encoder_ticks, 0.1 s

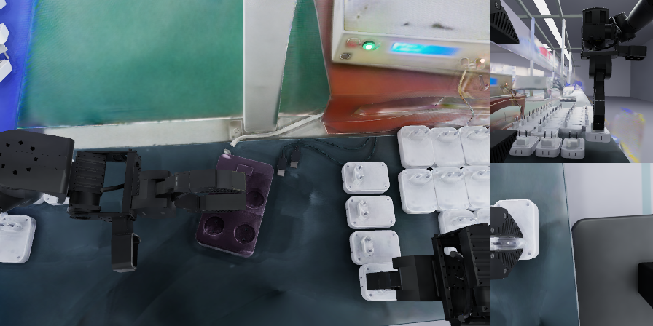R joints -86 -91 110 -146 29 -27 71, 190 -221 80, 2 9 -100, 2 100 9, 14. L joints 115 121 87 -104 -40 -37 26, 320 -15 177, 1 -100 0, -1 0 -100, 102. Camera 168 3 757, 32 -1 -95, -3 -100 0
1073,1017,3301,382,2383,1745,2855,14,3353,3425,3043,870,1590,1624,2340,102

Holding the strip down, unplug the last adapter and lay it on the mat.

1094,1057,3322,380,2409,1796,2875,0,3353,3425,3043,870,1590,1624,2340,102
